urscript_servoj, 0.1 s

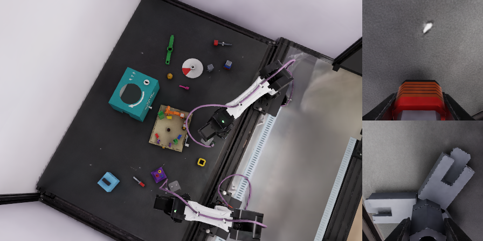R joints 62 104 69 -56 0 -18, 148 -30 43, -1 -2 -100, 98 -18 -1, 24. L joints 14 69 35 -56 0 54, 158 342 37, 0 0 -100, -65 -76 0, 32. Camera 192 275 1369, 9 -20 -98, -90 -43 0
servoj([1.0836, 1.8086, 1.1991, -0.9805, -0.0016, -0.3127]) # right
rq_move(184) # right
servoj([0.2517, 1.2020, 0.6078, -0.9733, 0.0007, 0.9499]) # left
rq_move(162) # left

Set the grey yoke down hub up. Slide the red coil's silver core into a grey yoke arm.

servoj([1.0485, 1.7551, 1.2167, -1.0223, -0.0002, -0.3903]) # right
rq_move(255) # right
servoj([0.0156, 1.1862, 0.6964, -1.0709, -0.0033, 0.6387]) # left
rq_move(255) # left
